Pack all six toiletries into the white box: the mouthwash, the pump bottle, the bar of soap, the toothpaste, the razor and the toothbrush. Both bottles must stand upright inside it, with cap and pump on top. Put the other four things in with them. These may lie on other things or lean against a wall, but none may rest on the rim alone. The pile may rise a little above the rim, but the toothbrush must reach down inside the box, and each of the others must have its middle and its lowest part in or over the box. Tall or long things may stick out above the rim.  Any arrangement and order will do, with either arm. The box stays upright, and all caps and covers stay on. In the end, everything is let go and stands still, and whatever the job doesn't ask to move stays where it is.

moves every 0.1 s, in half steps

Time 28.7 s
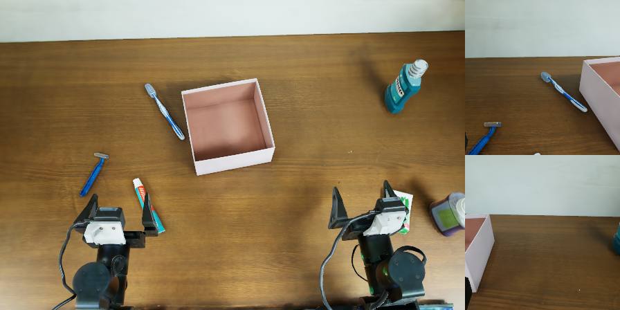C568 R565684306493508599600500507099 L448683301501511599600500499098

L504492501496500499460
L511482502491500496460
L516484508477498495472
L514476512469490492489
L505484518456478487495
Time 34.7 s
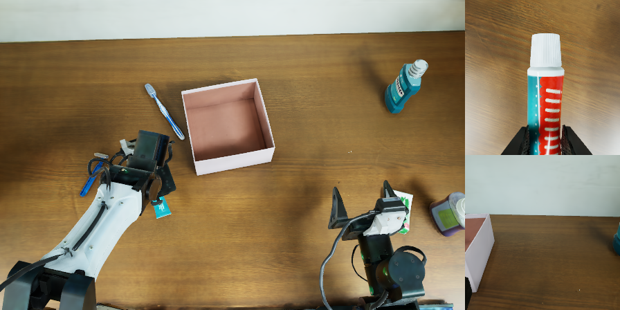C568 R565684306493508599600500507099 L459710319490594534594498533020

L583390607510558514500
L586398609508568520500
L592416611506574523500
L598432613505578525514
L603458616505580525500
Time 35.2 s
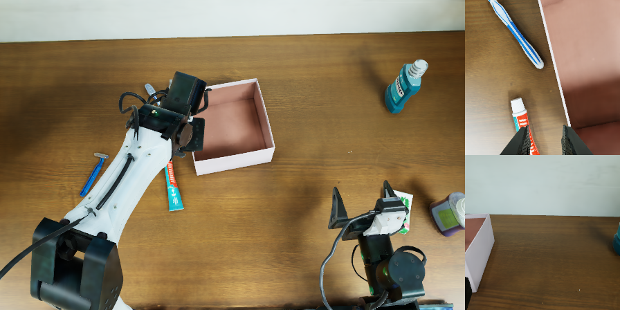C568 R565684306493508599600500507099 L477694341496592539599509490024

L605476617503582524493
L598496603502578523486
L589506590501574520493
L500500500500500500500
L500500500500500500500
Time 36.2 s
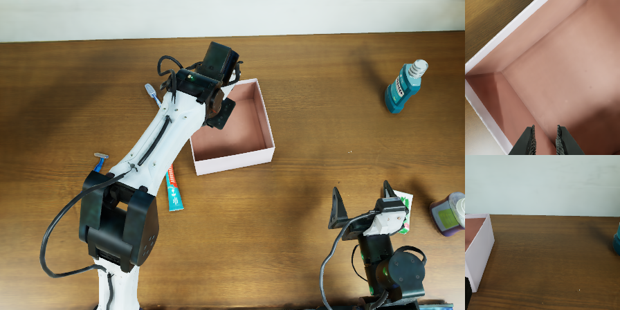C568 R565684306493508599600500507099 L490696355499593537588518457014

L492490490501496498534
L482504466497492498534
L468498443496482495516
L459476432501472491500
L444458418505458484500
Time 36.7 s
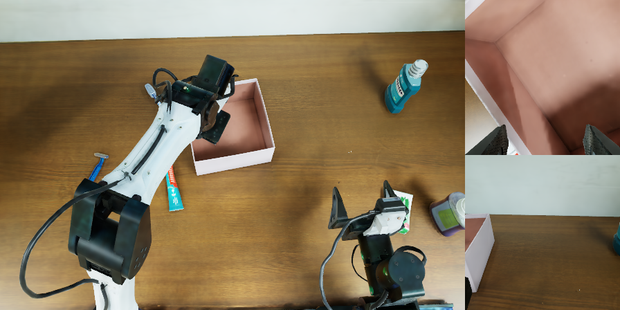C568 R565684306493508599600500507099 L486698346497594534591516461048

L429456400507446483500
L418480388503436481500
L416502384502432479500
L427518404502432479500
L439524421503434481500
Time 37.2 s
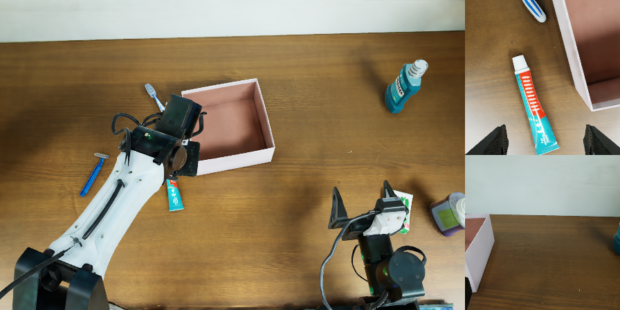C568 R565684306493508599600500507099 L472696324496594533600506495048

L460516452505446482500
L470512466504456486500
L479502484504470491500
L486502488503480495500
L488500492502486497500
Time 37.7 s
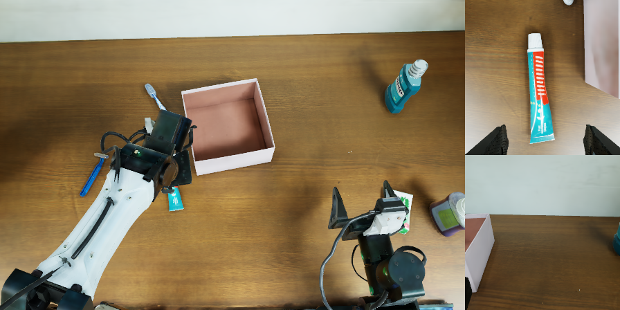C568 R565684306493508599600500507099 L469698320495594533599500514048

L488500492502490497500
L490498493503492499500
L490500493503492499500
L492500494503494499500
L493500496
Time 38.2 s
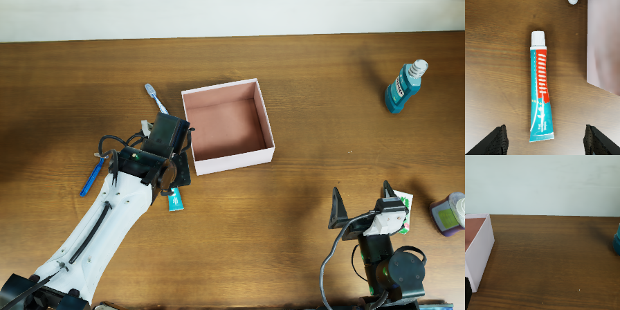C568 R565684306493508599600500507099 L468698319495594534599499517048

L494500498
hold
hold
hold
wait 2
L497526493494500501500
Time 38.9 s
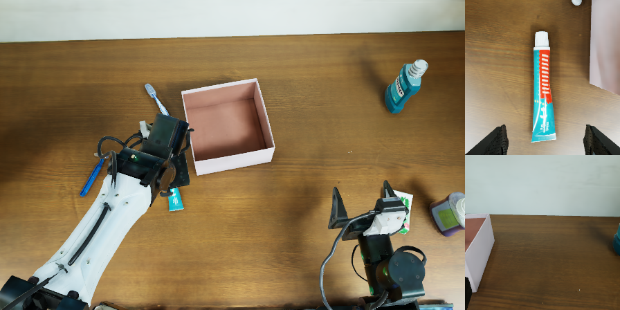C568 R565684306493508599600500507099 L467698319495594534598499518048

L493554486488500504500
L489584483483500503500
L489604488482498505500
L489616498483498503500
L492616504484500502500
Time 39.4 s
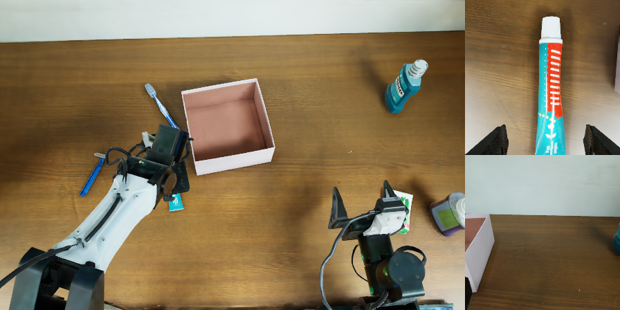C568 R565684306493508599600500507099 L465714319493595531598500521048

L496588517493500500500
L502564523497504498500
L506542523499506497500
L505536518498506499500
L507530504494506498500
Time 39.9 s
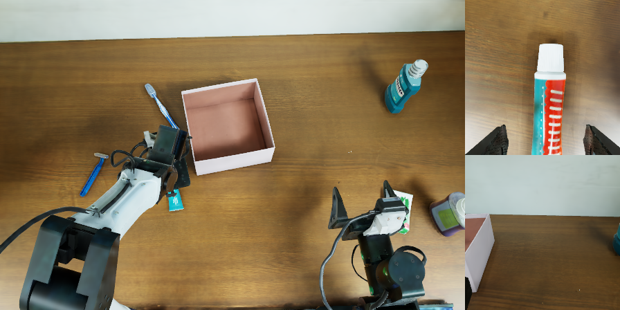C568 R565684306493508599600500507099 L465722325493594535597499523048

L508526496493506500500
L506522494493506500500
L507522493493506500500
L506522492491506499500
L506522492491506499500
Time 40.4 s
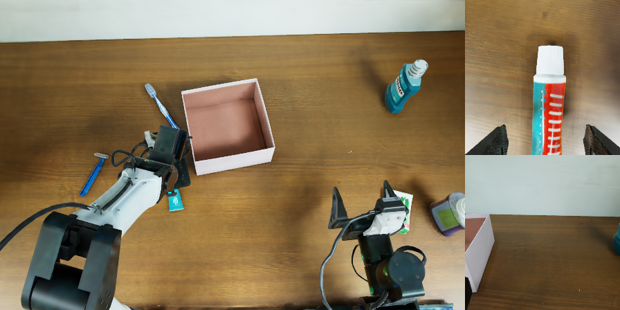C568 R565684306493508599600500507099 L465723325493594534597499522048

L507518493493506500500
L505508496496504499500
L504504498
L504500501
hold
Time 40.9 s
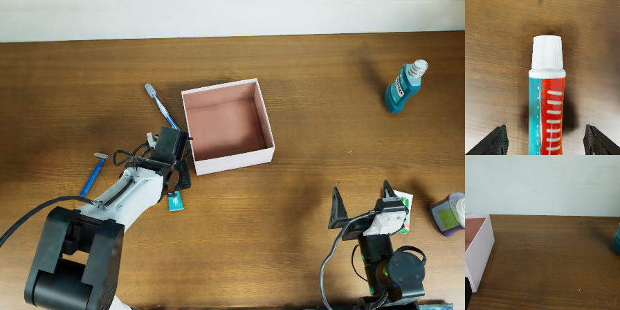C568 R565684306493508599600500507099 L465725325494595532598499520048

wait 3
L501496503
L502496504
L502496504501500498465
L501496506503500499465
L501496506503500499484
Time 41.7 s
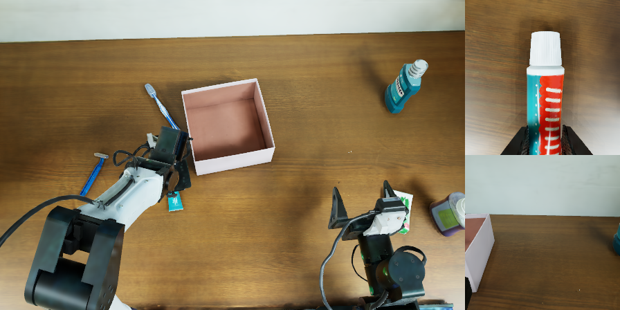C568 R565684306493508599600500507099 L465725324494595531598499520020

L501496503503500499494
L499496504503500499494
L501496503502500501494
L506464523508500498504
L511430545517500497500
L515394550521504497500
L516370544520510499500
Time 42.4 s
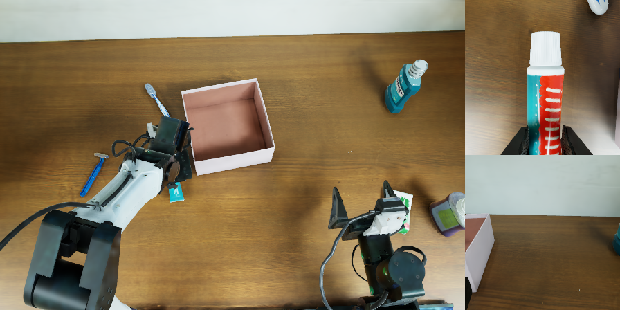C568 R565684306493508599600500507099 L466717329495594534598498520018

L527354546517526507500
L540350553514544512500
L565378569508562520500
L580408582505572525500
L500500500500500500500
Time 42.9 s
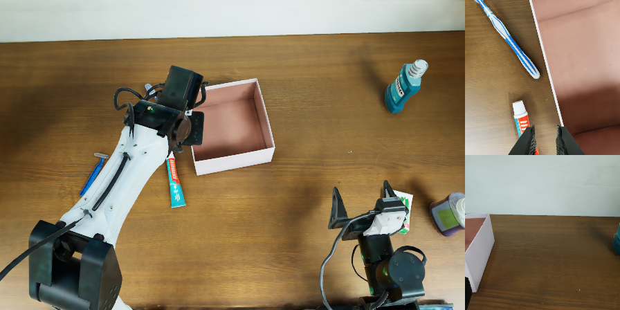C568 R565684306493508599600500507099 L477691342500591542600504491014

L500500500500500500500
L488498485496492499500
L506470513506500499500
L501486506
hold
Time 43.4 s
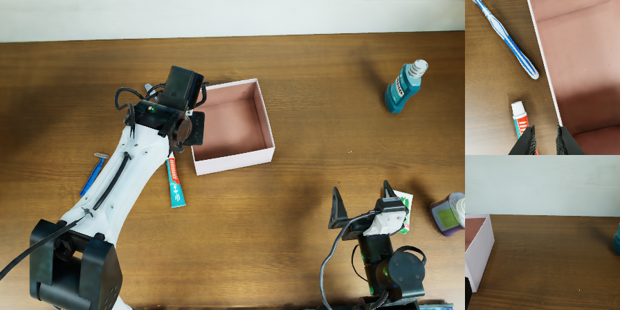C568 R565684306493508599600500507099 L476691341499591542600504493014

hold
L489516476494496501534
L479534455490494501534
L468542429486484496516
L464532416487476491500
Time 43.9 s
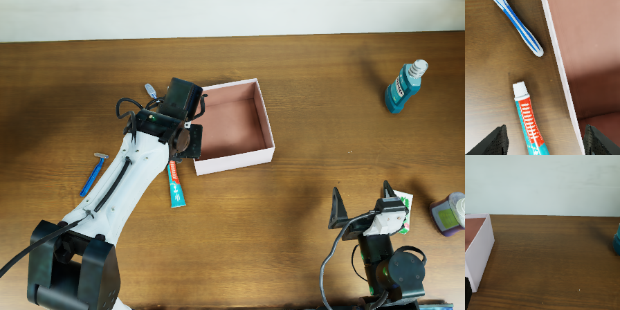C568 R565684306493508599600500507099 L474698334497594535600505495048

L463514418489466483500
L461512417489460481500
L470514430488462482500
L479512445489468483500
L489506466495478489500
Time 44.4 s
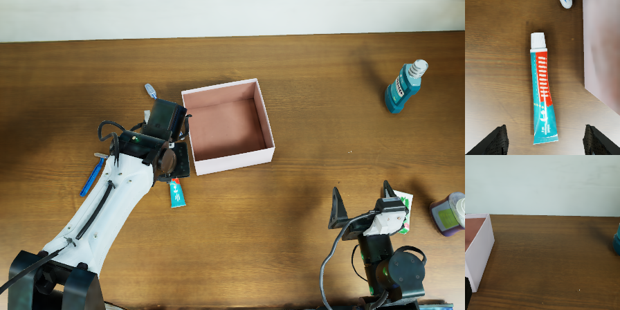C568 R565684306493508599600500507099 L468700323498596528599498514048

L492504476497486493500
L495502482499490494500
L495504482498492496500
L494502484498494496500
L494502484498494496500
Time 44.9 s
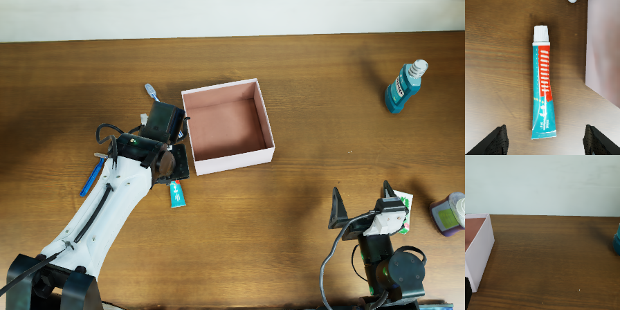C568 R565684306493508599600500507099 L468700322499596527598496517048

L495500489
L497502493
L498502496
hold
hold
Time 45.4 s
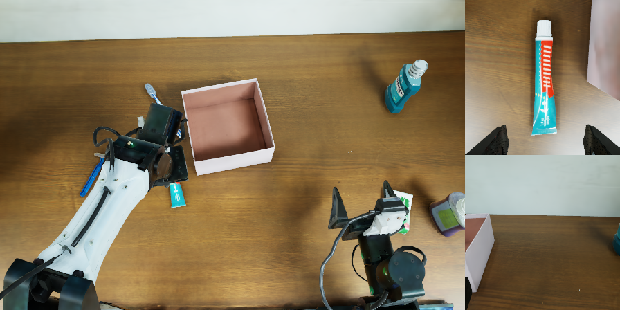C568 R565684306493508599600500507099 L467700320500596527598495519048

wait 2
L497526493496502502493
L494552487491502503493
L494578491489500505500
L494594501489500505500
L496608509491502503500
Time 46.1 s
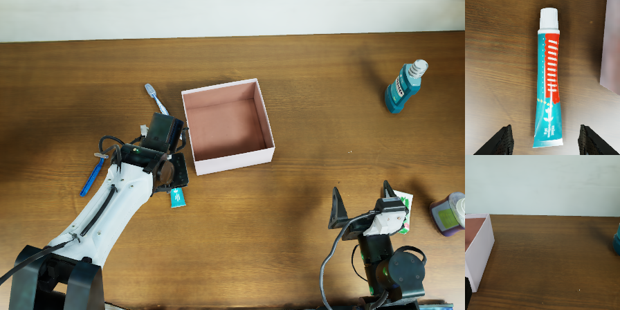C568 R565684306493508599600500507099 L467710320499597525598496520041

L494612513491502503500
L499584523496502502500
L503562528502504501500
L505540529504506501500
L503534521502506501500
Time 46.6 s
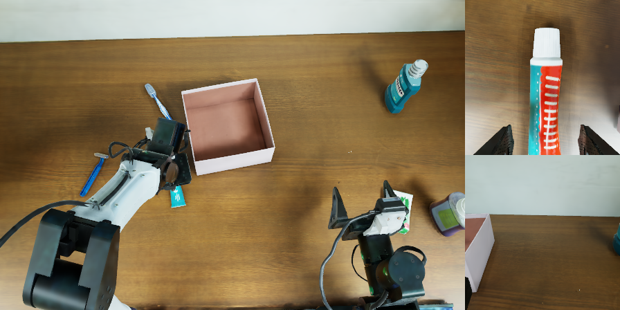C568 R565684306493508599600500507099 L467721326500596528598494521041

L501530510498506503500
L501526503496504502500
L500522500496504502500
L500522500496504502500
L498522499496504502500
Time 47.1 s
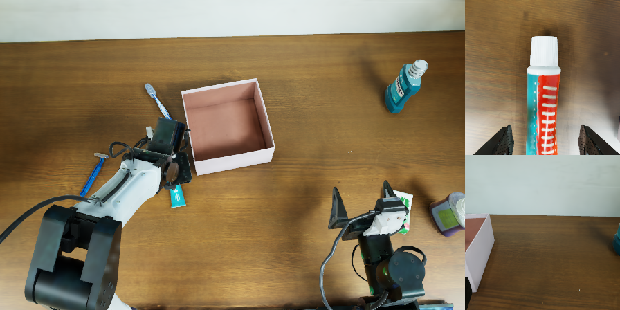C568 R565684306493508599600500507099 L467723327500596530598494521041

L499522497496504502500
L499518497495504504500
L501510498
L502504501
L502498504
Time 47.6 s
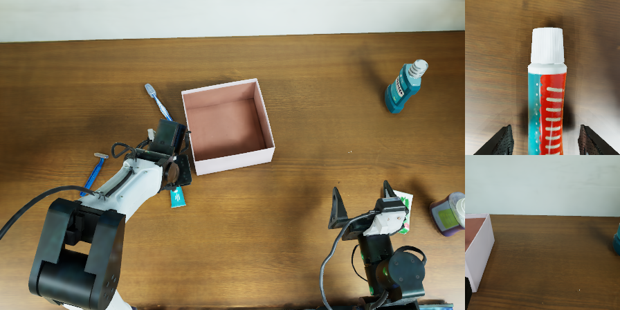C568 R565684306493508599600500507099 L467725326499596527598495519041

L502498504
L502498504
L502498504
L502498504
L502498504
L502498504
L501498503
L501498503
L501498503501500498468
L501498503501500498468
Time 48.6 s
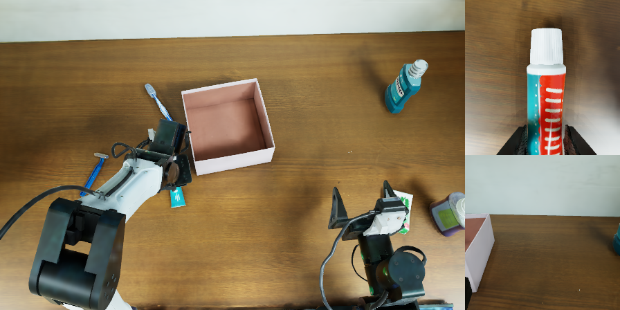C568 R565684306493508599600500507099 L467726326499596527598495519022

L501498503501500498486
L502498501500500500490
L502498501500500500490
L501498503501500498490
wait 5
L506466520508500498490
L511436538514500497490
L516400542517506499490
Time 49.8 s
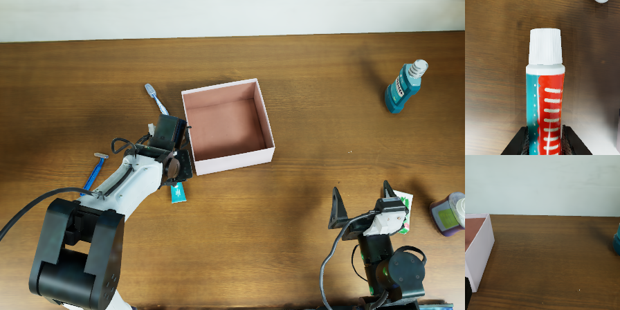C568 R565684306493508599600500507099 L467723329500596529598495519020

L518376538519510500490
L528356540516528508490
L543346548516544515490
L562366565515562524490
L574392577514570533490
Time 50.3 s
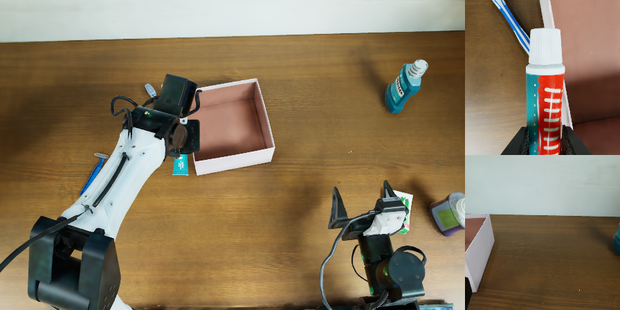C568 R565684306493508599600500507099 L475698337502594535600498500020

L584446591509574542490
L586488595504576545490
L574514587502572544490
L561518579502566540490
L538514551501546532490
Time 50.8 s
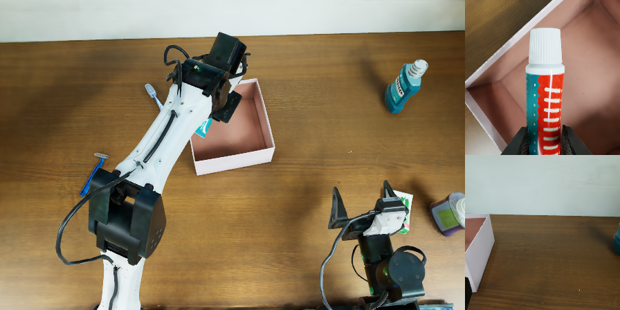C568 R565684306493508599600500507099 L495693358500593537585520452020

L525510535499530523490
L509504515499516516490
L502500508502508511490
L497500501502504508490
L497498498501502506490
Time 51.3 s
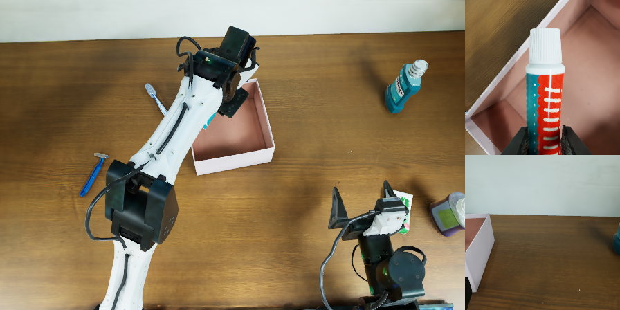C568 R565684306493508599600500507099 L497695361498593537579524444020

L498498499
hold
L492522487497500505490
L487544477491500506490
L487576472487498506490
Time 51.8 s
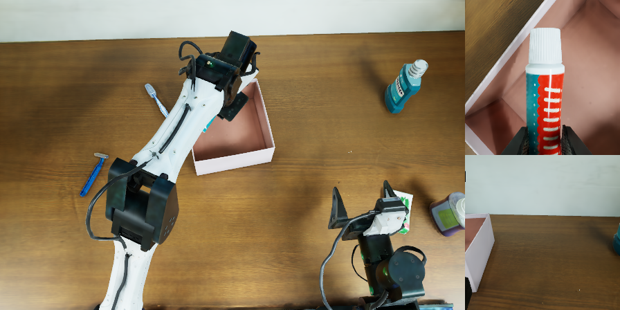C568 R565684306493508599600500507099 L496700360495594535578525442020

L490584475489498505490
L494582484495498504490
L494586484495496504490
L494584487496496502490
L492588487495496504490
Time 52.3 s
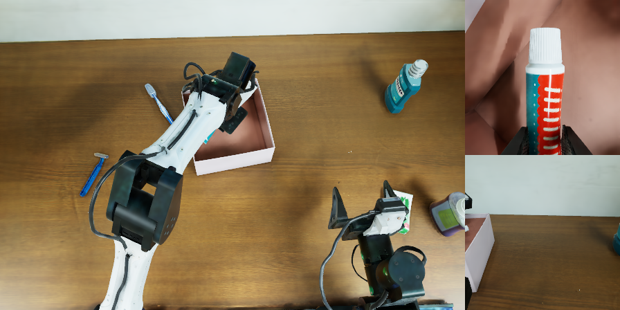C568 R565684306493508599600500507099 L497714360495593535578526443020

L494576491496496502490
L497560498499496502490
L499538502503496499490
L501528503503496499490
L497528493
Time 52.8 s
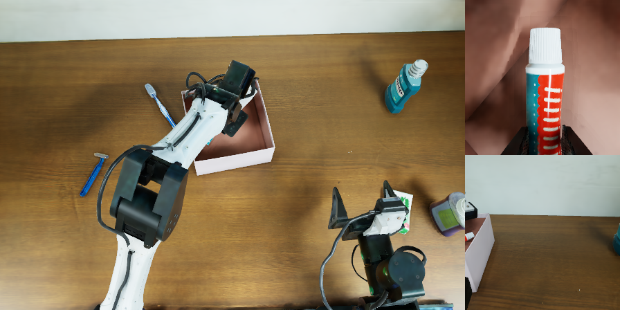C568 R565684306493508599600500507099 L498720363496592539578528444020

L495526489
L494526487494496501490
L493526486494496501490
L494524487
L493524486494496501490
L495520489
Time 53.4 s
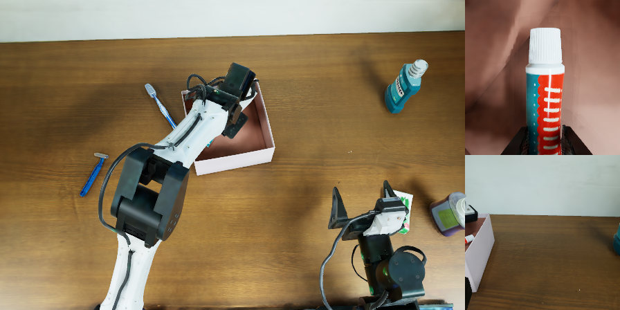C568 R565684306493508599600500507099 L497721362495592538578527444020

L497514493
L498506496
hold
hold
hold
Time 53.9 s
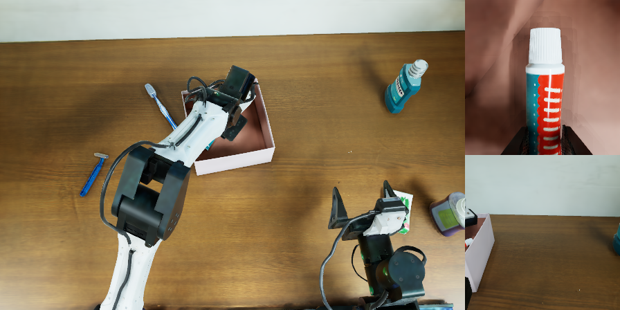C568 R565684306493508599600500507099 L497723361494593537579527445020

hold
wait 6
L501498503501502498514
L501498503501502498513
L500498500500502500509
hold
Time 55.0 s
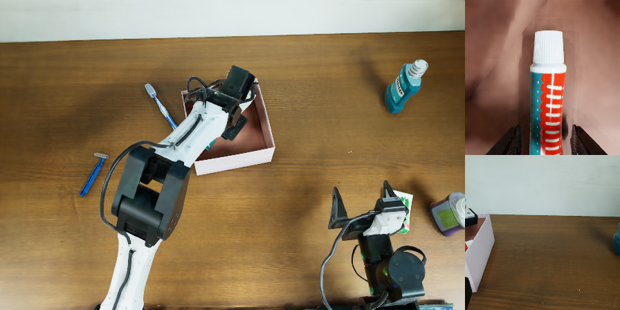C568 R565684306493508599600500507099 L497723361495593537579527445032

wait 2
L505466511505500496500
L512434525511500495500
L511406524513500494500
L512382529517500492500
L494376508511500495500
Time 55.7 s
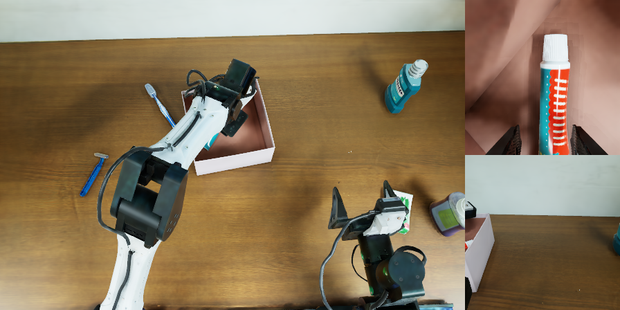C568 R565684306493508599600500507099 L497717361494593536579527444032

L482370498508498496500
L451362480506496492500
L423360468505494489500
L384392447500490486500
L362438426495490485500
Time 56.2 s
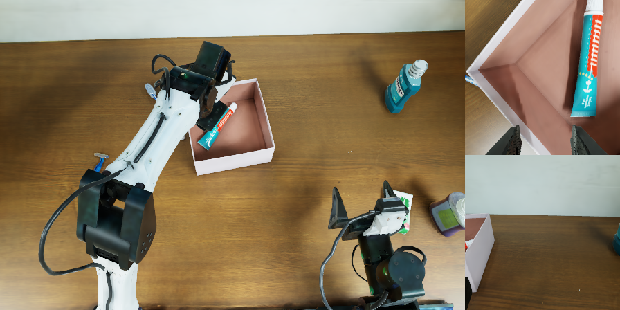C568 R565684306493508599600500507099 L481697352494594534582524448032

L362482419492492483500
L372502425495494482500
L379504432499498480500
L382500436500500478500
L381498441502500479500
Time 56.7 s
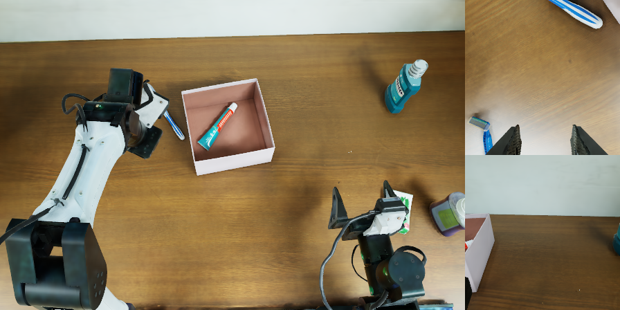C568 R565684306493508599600500507099 L453699338498596528589515456032

L383498442503502481500
L384500443503502481500
L384502443504504479500
L400496456508510481500
L416490464509516482500
